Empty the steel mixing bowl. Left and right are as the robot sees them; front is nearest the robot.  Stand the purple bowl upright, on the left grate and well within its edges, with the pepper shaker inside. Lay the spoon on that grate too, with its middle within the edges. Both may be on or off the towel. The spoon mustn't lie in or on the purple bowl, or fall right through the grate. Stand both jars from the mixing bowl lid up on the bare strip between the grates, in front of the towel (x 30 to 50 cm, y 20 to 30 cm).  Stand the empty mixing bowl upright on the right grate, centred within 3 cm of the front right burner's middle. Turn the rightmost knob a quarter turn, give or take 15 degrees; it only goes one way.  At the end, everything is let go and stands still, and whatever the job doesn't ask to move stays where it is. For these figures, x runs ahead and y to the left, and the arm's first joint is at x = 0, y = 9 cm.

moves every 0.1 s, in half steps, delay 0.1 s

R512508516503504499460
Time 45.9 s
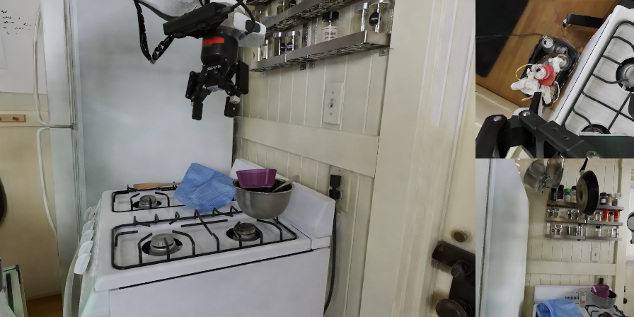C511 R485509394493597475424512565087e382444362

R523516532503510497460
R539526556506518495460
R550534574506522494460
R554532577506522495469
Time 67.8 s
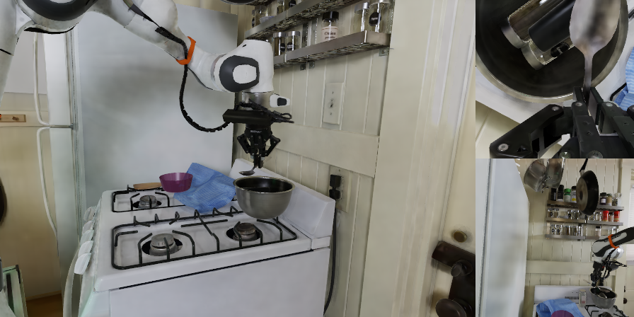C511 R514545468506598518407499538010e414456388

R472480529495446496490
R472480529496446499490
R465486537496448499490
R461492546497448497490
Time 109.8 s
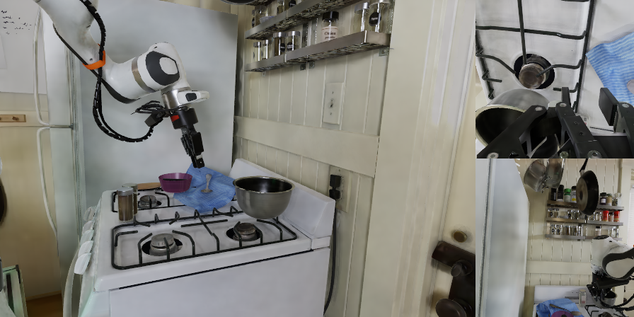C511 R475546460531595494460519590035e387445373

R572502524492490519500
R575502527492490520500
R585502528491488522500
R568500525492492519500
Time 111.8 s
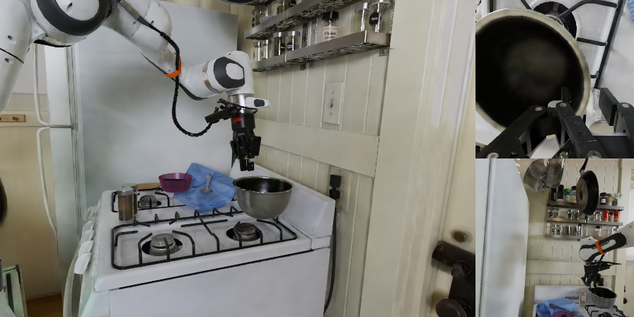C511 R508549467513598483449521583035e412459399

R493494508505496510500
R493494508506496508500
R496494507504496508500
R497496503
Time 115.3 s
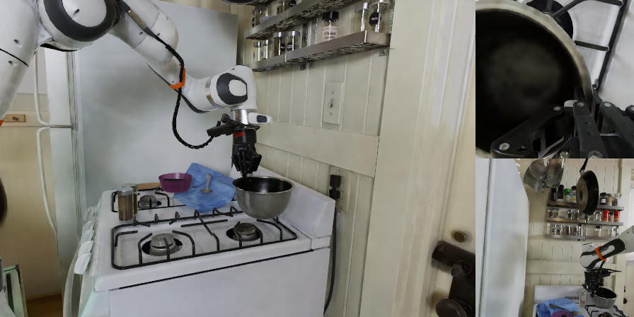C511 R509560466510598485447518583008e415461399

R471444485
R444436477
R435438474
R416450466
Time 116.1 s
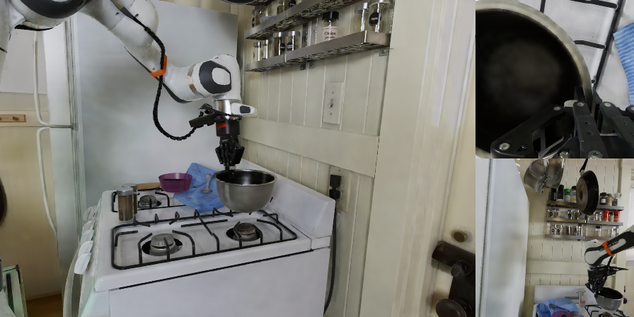C511 R490553459508598484447518583008e403452388

R405478462
R406476465504498495493
R406476465504498495493
R408476465506498495493
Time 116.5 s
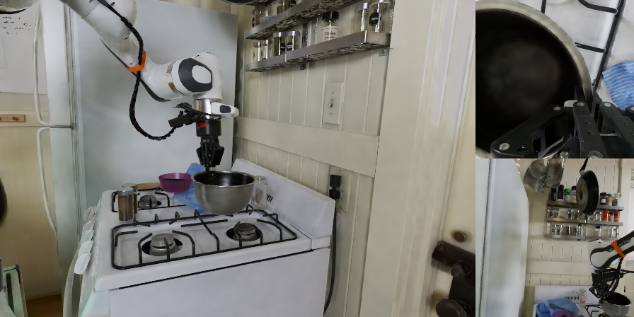C511 R475554453508598483447518583008e394447380

R408476465506498495493
R408476465506500495493
R410474466505500497493
R409474468505500497493
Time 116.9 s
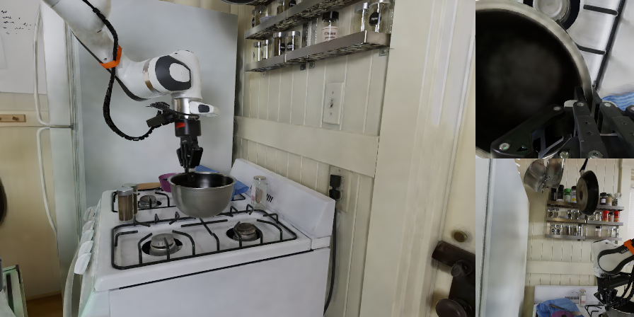C511 R462554447508598483447519582008e385445372

R409474470505500497493
R408474474507500498493
R407482475507500498493e444502418
R407490477509500499493e448504419
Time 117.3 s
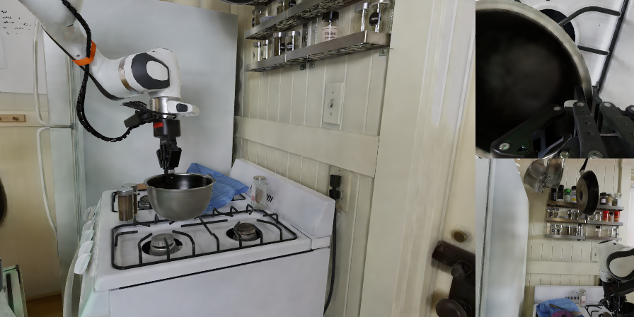C511 R448554441510598482447521582008e377444363

R433490488508500500493
R461500496508500500493
R486508506510500501493
R500510515508500500493
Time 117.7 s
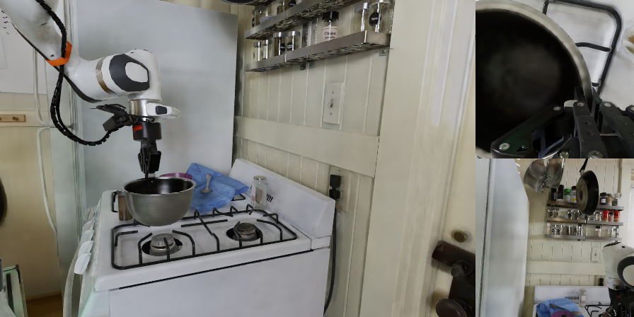C511 R441557438511598482446521582008e373444358

R503510518508500502493
R506502521506500502493
R509498524506500502493
R509494524
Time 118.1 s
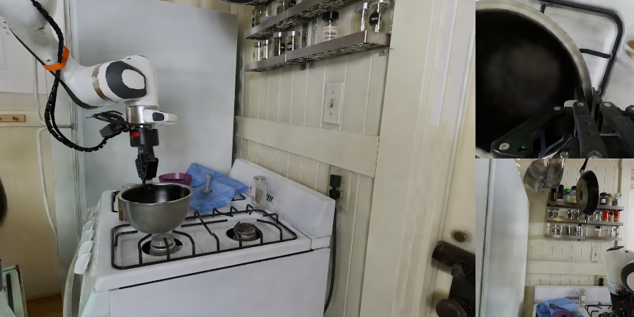C511 R440560437511598483446520582008e373445358

R509494524
R509494524
R509494524
R509494524506502502528
R508494521504500501528
R507494519503500503526
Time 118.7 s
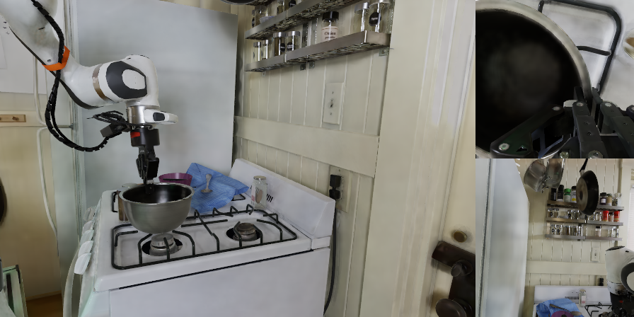C511 R441560438511598485446518582017e373444358

R504494514501500503518
R503492509499500502509
R501494504
R498496499
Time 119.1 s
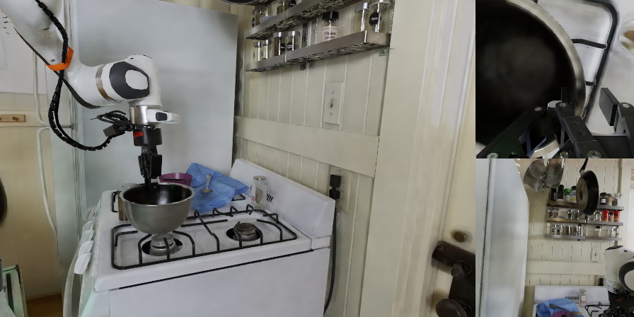C511 R442560441511598486446517583035e375444359

R495496496
R494498494
R494498494
R494498494
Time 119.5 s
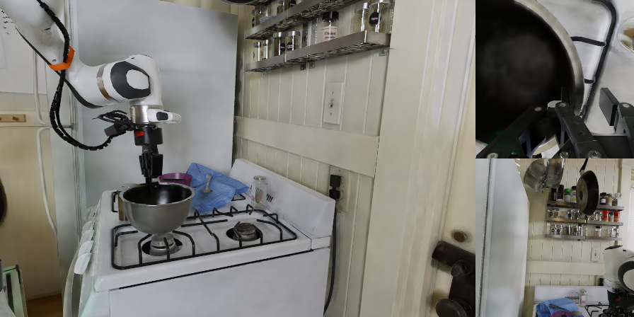C511 R442560441510598486446518583035e375444359

R495496496
R497496497
R495472503
R494448506
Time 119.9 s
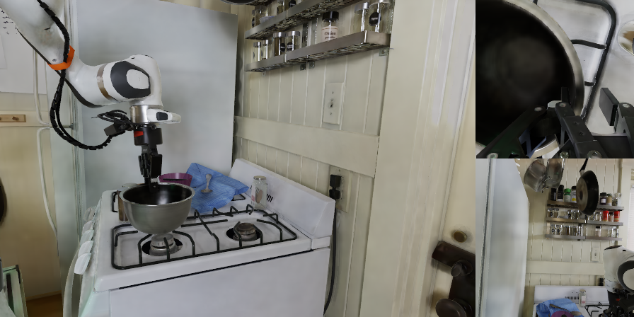C511 R442559440509598485447518583035e374444358

R482410505
R471380499
R454392480
R447418467
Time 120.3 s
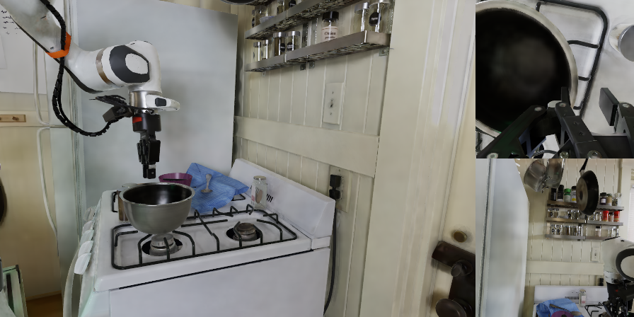C511 R438544441508598484447518583035e371445353

R447450456
R453472456
R462488461
R469494465
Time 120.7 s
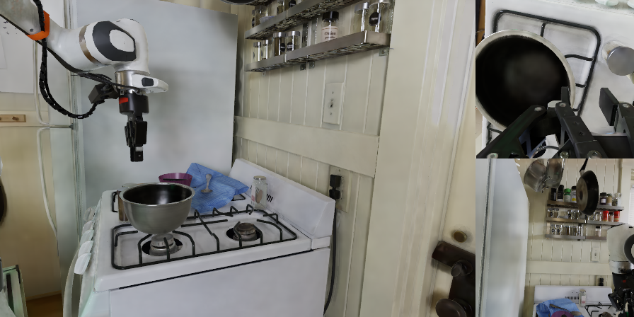C511 R432538436508598485447518583035e366447346

R473498471
R477500474
R480500477
R482500478
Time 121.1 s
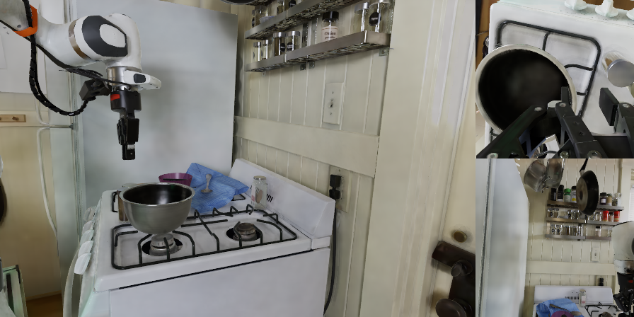C511 R428537434508598485446517583035e363449342

R482500478
R481500480
R486502483
R491504487
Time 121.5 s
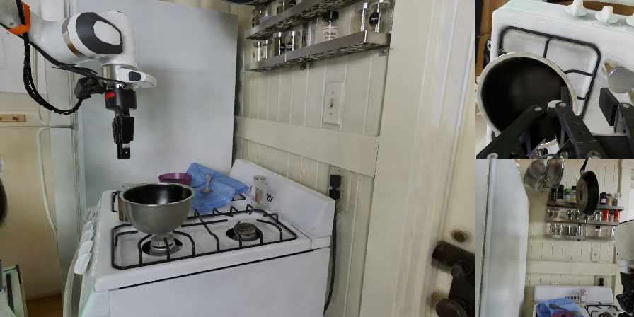C511 R426536432508598485446517582035e362450339

R495506490
R497508491
R498506493
R501504496
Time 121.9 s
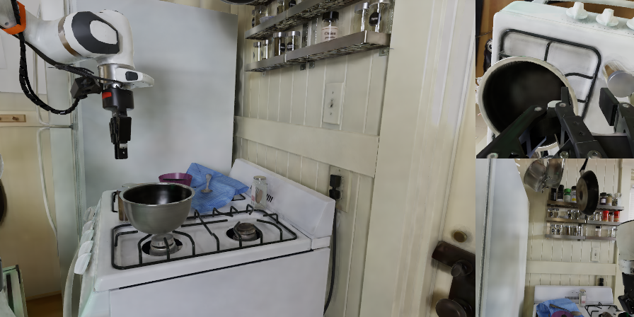C511 R425536430509598484446518582035e361451337

hold
R505500504
R507500504
R507502504
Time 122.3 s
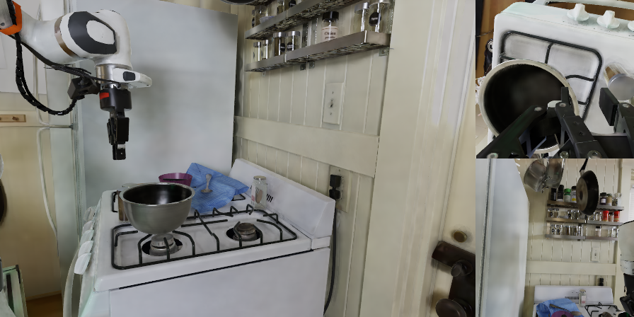C511 R425536430509598485446518582035e360451337

R507502504
R505502504
R503502503
hold
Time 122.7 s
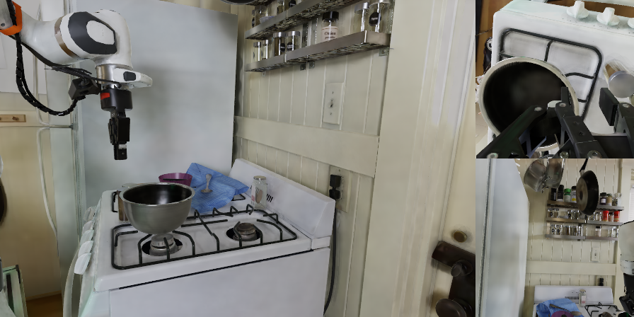C511 R425537430510598486446517582035e360451337

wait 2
R496512501496496501500e506496506
R482540499482478499500e521488519
R460582494462452495500e542478540
R438624485438418491500e565468566
R422654474418386487500e581462598
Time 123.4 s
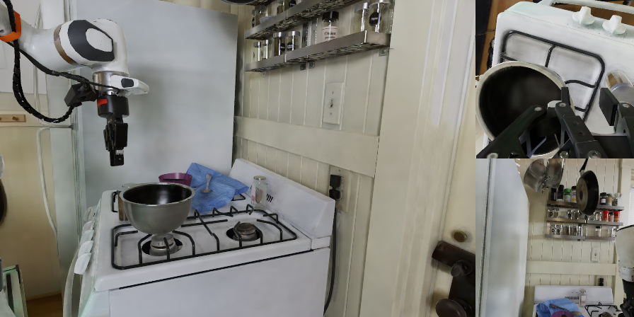C511 R421545429515596475435529570035e363449342

R416668461402360486500e581462630
R419668450390340483500e566468659
R429658445383326480500e541482680
R439640446379318479500e509498689
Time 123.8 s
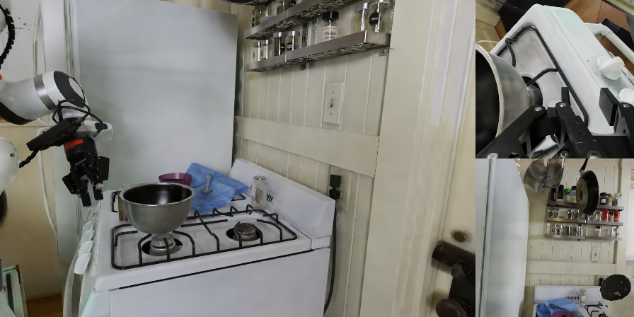C511 R406572419558569456419553476035e371445361

R450622451377318477500e476514685
R458604460382326474500e447528670
R463586470391340475500e427538647
R467572479403360474500e420544618
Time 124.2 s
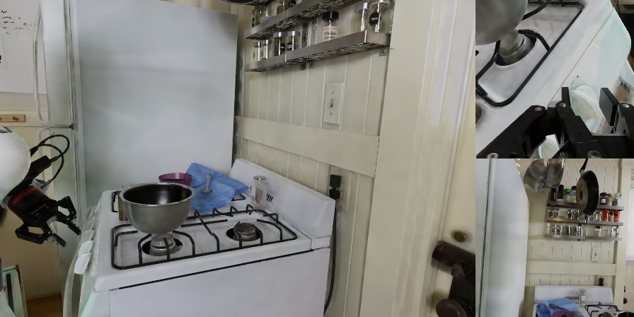C511 R400586412589544486471529409035e368447380

R473554487422386476500e423542587
R480536498445420481500e440534559
R485518508466452487500e463520532
R491506516481474492500
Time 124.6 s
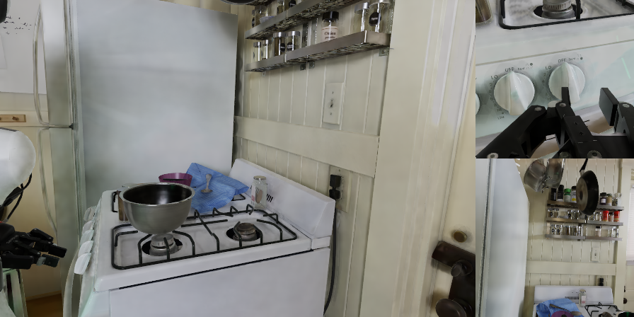C511 R397594407592536517519498402035e359451392

R494498521489486496500
R495494524493490496500
R495494524495490496500
R495494524497492497500
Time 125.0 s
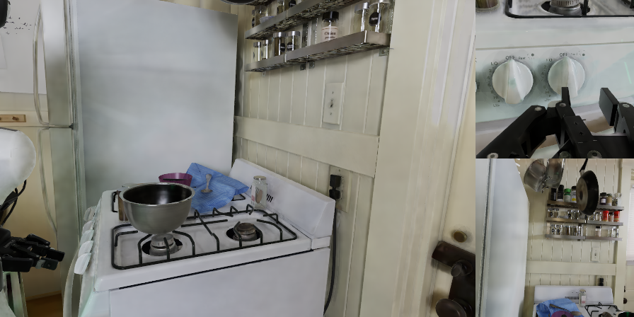C511 R397594407592536518521495402035e358452393

R496494520499494497500
R498494514
R501492511
R502494507
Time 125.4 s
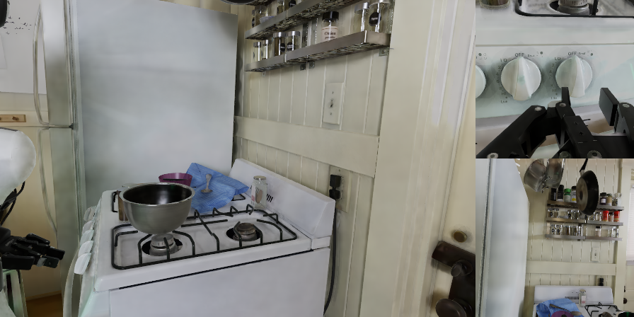C511 R396594410591535520524493403035e357452393

R503494503
hold
hold
hold
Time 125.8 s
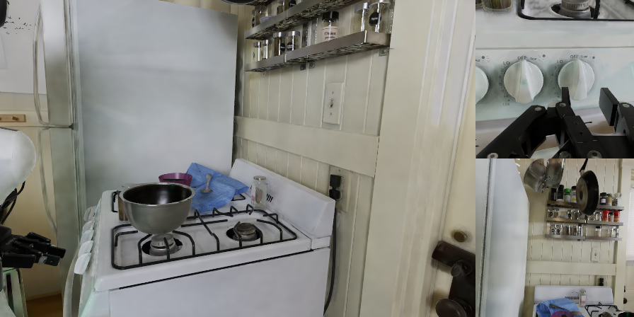C511 R397594410592535520524493403035e357452393

hold
R512504502
R526510504
R538514505
R546520502
R544524495
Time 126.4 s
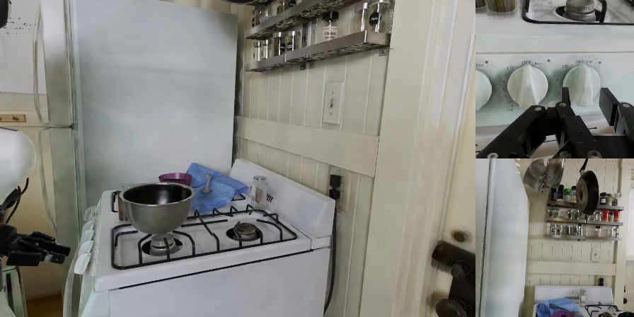C511 R400594413592534522526493404035e358453395

R538526491
R529526486501504504500
R526526485503504505500
R518524483503506505500
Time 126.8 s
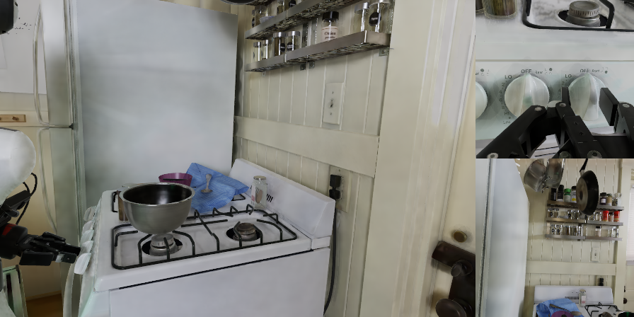C511 R405594414592533522526492404035e359454397

R512524483502506507500
R508522481502506507500
R505520483502506507500
R503520482502506507465
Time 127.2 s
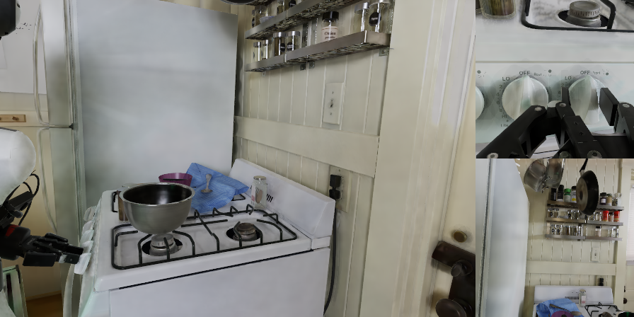C511 R405595414592533522526492404034e359454398

R503520482502506507465
R503518482502504507468
R500516494503502505477
R496514501503502505483
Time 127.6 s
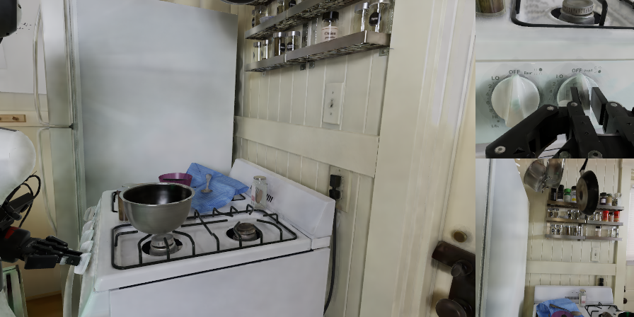C511 R406595412592533521524492403018e359454399

R496514501503502505483
R496514501503502505483
R496514501
R496514501
R496514501
R496514501
R496514501493498502490
R496514501485494500490
R496514501471488497490
R496514501458482493490
R496514501450480491490
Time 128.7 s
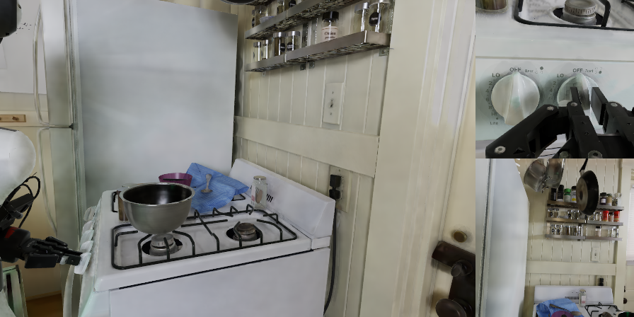C511 R406595412592533522529482406017e359454399

R496514499449478490490
R496514499447478488490
R497514497445478487490
R497514497445480487490
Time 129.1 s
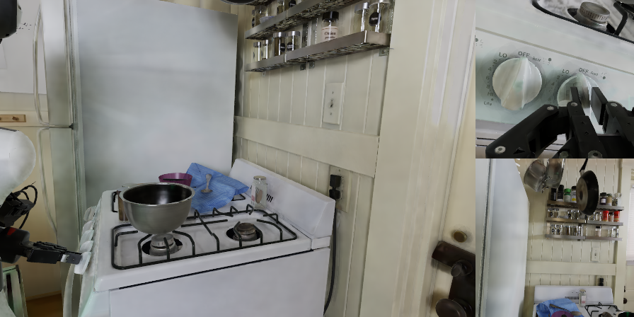C511 R406596413592532524536459416017e359455399

R497514495443480487490
R499514496443482487490
R499514496443482487490
R500512494443482487490
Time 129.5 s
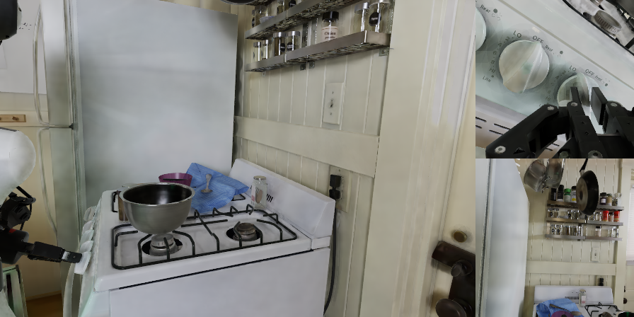C511 R406596413591532525540438433017e359455400

R500512494443482487490
R500512492443484489490
R500512492443484489490
R500510492443484489490
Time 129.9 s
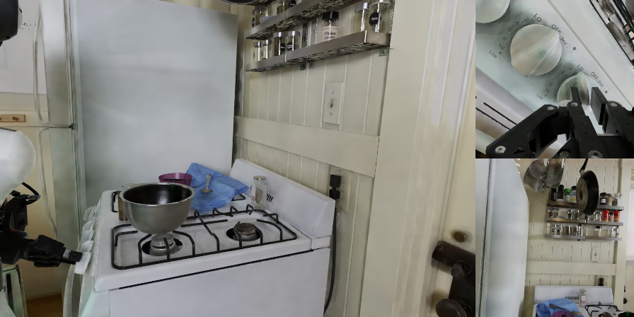C511 R406596413591532526541421454017e359455400

R503510490443484489490
R503510490443486489490
R503508490443486489490
R503508490441488488490
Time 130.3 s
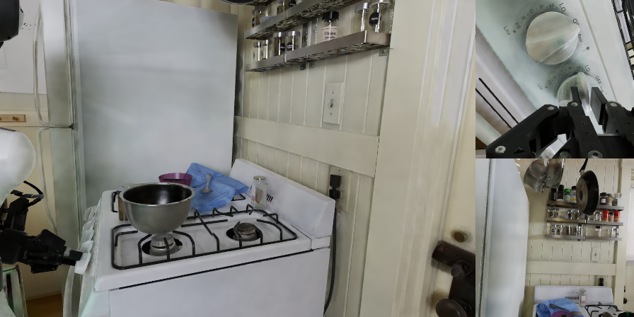C511 R405596413591533526539411476017e359455401

R504508489441488488490e518504516
R505506489445490487490e517504518
R505506489451492489490
R505506489465496491490
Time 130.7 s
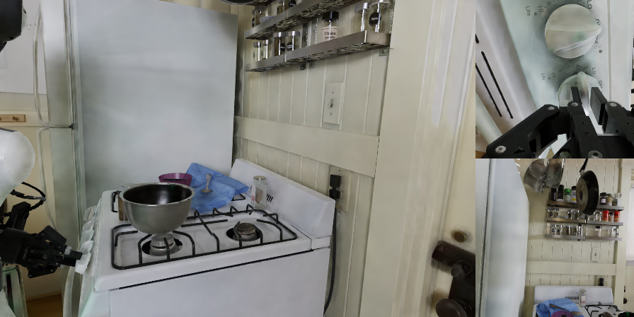C511 R405597413591534524534406502016e360455401

R505504489477500493490
R505504489485502495490
R505504489487502496490
R505504489489504496521
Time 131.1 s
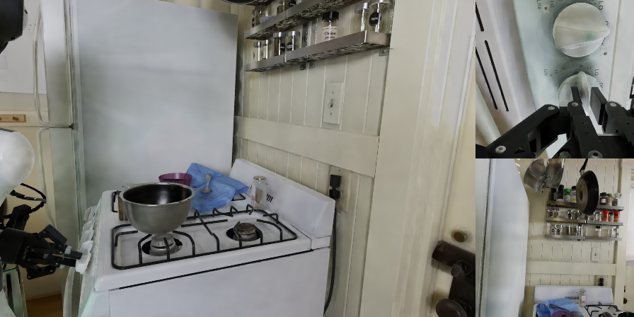C511 R405597413591534524533406507016e361455402

R505504489490504497521
R505504489492504498521
R502502492494502498512
hold
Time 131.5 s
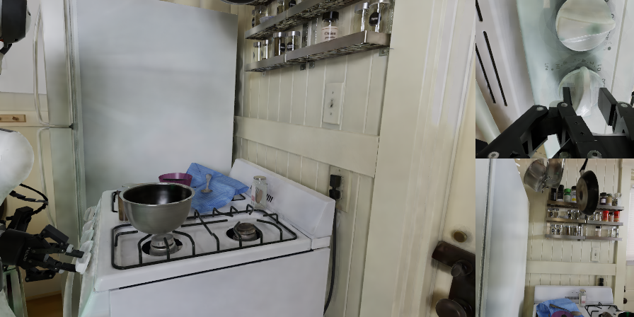C511 R407598411592534521533406510037e362456403

R492498504
R494496506
R496496505
R499494502
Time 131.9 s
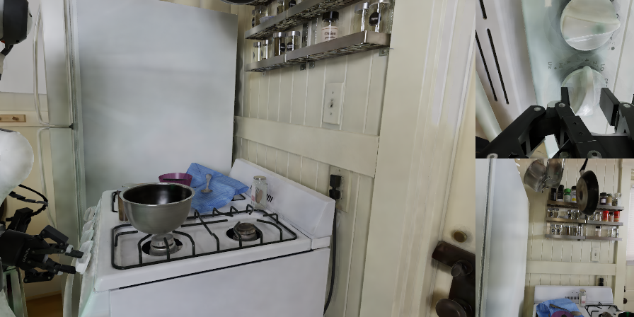C511 R406598412591535521533406511036e362456403

R500494500
R501496498
R501496498
R486490498
